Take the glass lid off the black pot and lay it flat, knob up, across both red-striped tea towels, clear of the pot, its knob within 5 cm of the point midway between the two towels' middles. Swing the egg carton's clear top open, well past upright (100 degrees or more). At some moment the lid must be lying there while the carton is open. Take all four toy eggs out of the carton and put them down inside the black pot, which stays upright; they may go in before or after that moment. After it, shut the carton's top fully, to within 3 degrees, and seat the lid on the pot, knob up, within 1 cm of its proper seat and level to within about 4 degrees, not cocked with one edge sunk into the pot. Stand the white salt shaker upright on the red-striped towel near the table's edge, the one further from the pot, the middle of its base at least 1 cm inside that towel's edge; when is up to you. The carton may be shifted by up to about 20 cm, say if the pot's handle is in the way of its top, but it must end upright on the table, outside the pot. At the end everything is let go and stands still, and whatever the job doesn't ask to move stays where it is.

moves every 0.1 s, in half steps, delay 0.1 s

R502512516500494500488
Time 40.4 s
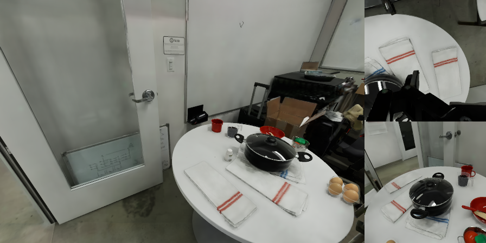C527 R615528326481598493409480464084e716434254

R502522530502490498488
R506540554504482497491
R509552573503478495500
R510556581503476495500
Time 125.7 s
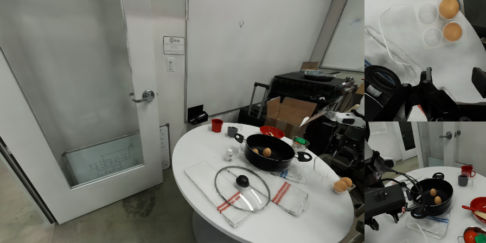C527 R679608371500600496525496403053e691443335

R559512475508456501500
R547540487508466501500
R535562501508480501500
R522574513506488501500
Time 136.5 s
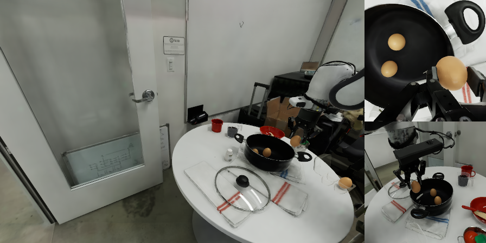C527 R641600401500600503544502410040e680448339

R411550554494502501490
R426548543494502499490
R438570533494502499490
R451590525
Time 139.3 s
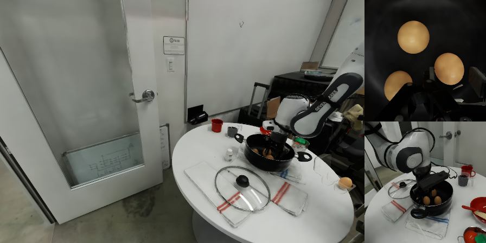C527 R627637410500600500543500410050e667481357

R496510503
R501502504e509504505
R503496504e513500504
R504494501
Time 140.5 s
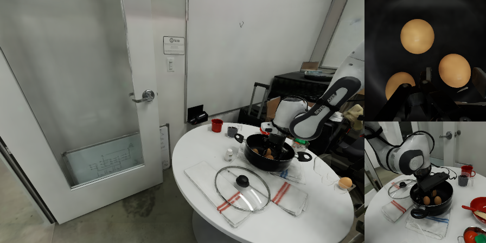C527 R626639411500600501544501410054e667483358

R503498495
R502498498
hold
hold
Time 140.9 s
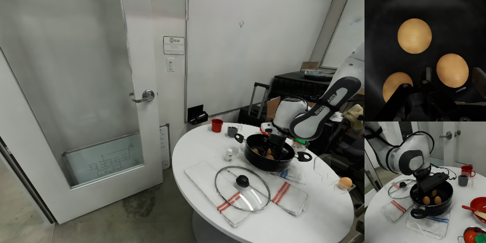C527 R626639410500600500544500410054e668482357

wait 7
R502478500
R502460500
R502422498
R502390498
R511364492
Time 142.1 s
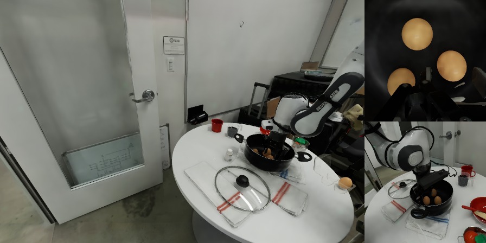C527 R626633411500600501544500410054e669478356

R520350485
R546378469
R566408456
R577440448496496503500
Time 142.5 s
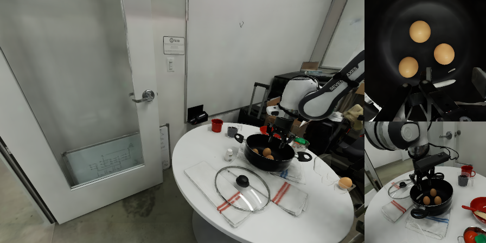C527 R628614410501600501543501410054e674464350

R583466445496494503500
R581482447499494504500
R578490452501494506500
R550492468503494508500
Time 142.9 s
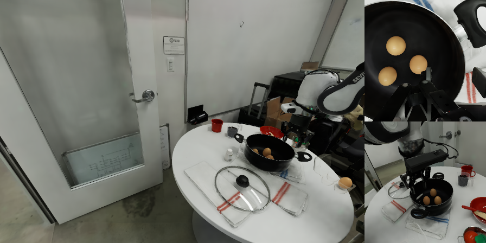C527 R642609402503600498544497410054e680454345

R553492474505494505500
R557490475507494505500
R569490472507494505500
R554490482507494505500
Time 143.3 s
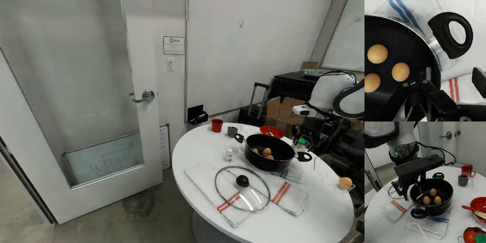C527 R652609394502600497544497411054e685451343

R560490483507494503500
R566490482507494503500
R575490477507492503500
R557490488507494505500
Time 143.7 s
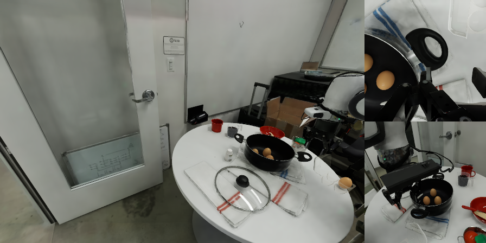C527 R661609389502600497545496411054e689448341

R560490485507494505500
R564488484509494505500
R576490479509492503500
R557490489509494503500
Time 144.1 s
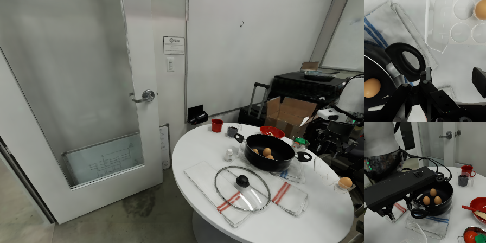C527 R671609384501600496546496411054e693446339

R561488487509494503500
R565488486509494503500
R576488481509492503500
R559488491509494503500
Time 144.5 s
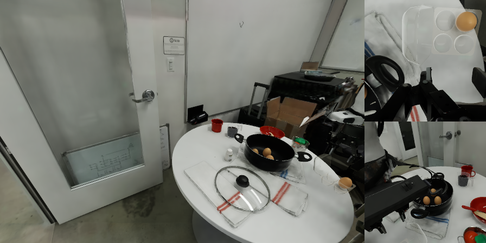C527 R680608378501600497547496412054e696444336

R563494491509494503500
R567500490509494503500
R577504485509492503500
R570530494509494503500
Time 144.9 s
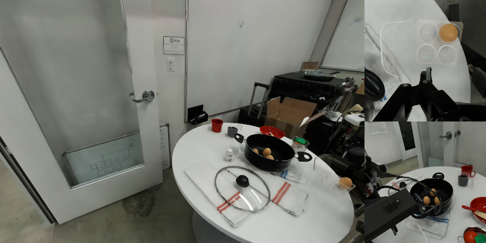C527 R690609373501600497549496413054e700443335

R555552504509494503500
R536570513507494503500
R521570519505494503500
R510570529504494501500
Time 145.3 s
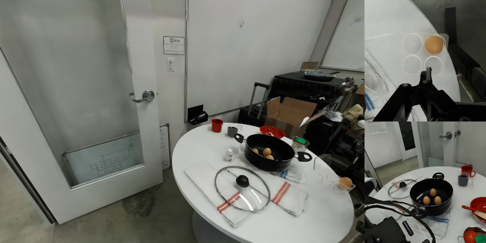C527 R698613368500600497549498413054e702446338

R508564537506494501500
R508558541508494499500
R508552539508494499500
R510544539508496499500
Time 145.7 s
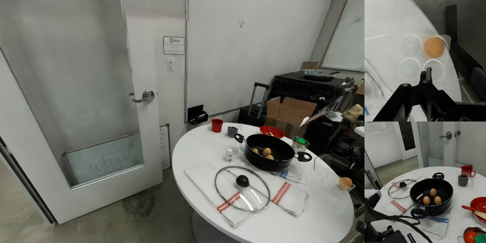C527 R698620368499600497550498413054e702453345

R510540537508496499500
R510536537508498499500
R511534535508498497500
R509534535506498497500
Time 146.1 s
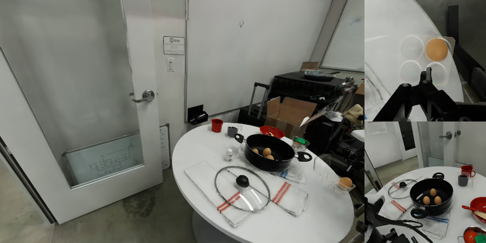C527 R698625369499600497551498414054e700457349

R509530535506498497500
R509524535508500499500
R511520533508500499500
R511516531508500499500
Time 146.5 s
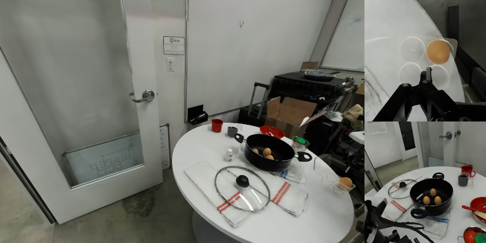C527 R697627369499600497551498414054e700459350

R511514531508500497500
R511512531508500497500
R508512525
R504510516
